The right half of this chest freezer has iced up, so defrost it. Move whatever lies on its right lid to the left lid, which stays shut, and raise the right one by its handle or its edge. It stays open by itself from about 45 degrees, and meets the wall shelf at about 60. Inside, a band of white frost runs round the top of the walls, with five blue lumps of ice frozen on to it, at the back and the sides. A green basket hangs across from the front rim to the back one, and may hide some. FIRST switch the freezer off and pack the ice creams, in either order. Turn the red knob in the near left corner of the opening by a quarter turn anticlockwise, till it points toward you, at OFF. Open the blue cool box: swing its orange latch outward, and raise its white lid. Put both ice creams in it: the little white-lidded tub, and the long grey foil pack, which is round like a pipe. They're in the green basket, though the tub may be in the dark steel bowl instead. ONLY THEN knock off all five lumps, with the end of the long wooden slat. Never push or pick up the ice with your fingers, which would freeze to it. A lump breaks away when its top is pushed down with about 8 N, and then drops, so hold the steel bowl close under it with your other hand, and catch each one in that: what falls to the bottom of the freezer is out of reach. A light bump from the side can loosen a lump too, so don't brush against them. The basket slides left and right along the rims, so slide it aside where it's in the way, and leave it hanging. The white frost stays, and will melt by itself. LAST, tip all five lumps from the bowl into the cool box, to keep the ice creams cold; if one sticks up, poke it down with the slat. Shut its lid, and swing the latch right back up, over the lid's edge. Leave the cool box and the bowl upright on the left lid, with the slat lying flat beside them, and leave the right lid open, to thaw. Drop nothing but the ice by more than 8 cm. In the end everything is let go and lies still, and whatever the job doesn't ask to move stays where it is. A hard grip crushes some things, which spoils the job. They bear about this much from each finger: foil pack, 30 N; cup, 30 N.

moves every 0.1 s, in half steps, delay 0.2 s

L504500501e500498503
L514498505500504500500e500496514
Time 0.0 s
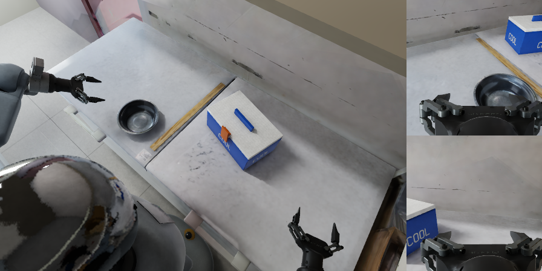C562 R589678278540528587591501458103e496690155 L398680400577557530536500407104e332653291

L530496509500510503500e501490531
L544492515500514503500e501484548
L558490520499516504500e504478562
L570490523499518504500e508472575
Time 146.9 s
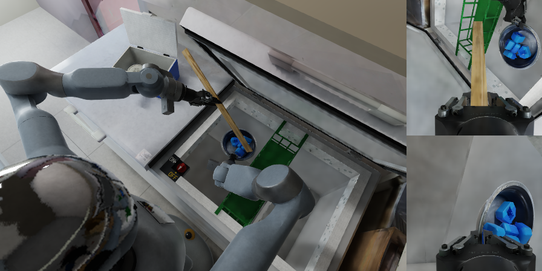C562 R539767362525578557526438574009e553632281 L515684385578561515438577516030e368623357

R491458486e525476477 L477506506476472507490
R488458486 L480504506477472506490
R486458486 L479508505477470506490
R488456486 L480508506477470503490
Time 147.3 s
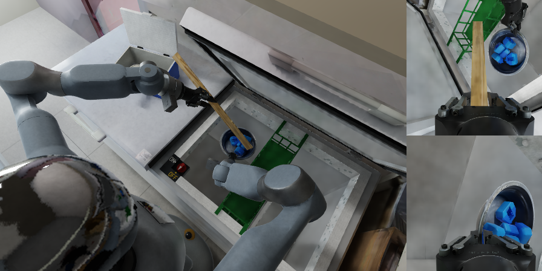C562 R538758360525579556525439575009e556626279 L510686386571568519433573487030e368623357

R488458486 L483510506477470500490
R487456487 L483512509477468500490e501494501
R488456489 L483516506477468498490e499496499
R490456487 L486514506480468495490
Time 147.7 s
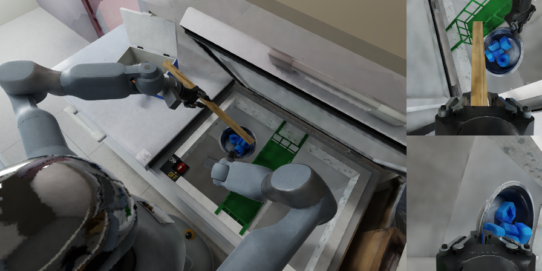C562 R537749358525579556525439575009e557618276 L507688387565573523438567460030e368623357

R488458486 L486518509480468492490
R488458486e491450497 L487520507479470490490
R488456486e487446499 L489520509480470486490
R488454489 L490520510481470482490
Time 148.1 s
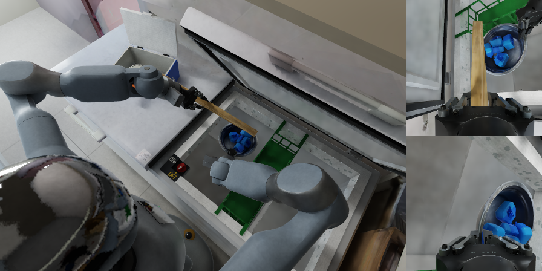C562 R535741356525579556526439575009e558611274 L504691389563573526454563437030e367624356

R488456486 L487526507483470480490
R488458483500496500500 L487524507486470480490
R490458485e487448487 L489526503488470480490
R488458483499496501500e483444489 L487526502490468479490
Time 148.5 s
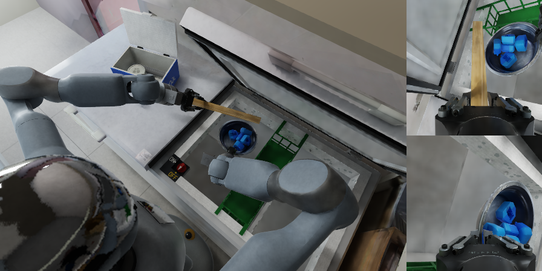C562 R534731355524579557524438575009e556601273 L503694392567567532479559422030e364627354

R488458483500494500500 L483528497490468482490
R490462479499492501500 L482526496491468483490
R488468475497490500500 L482522496491466486490
R493468476500488500500 L479524493491464489490e514498511
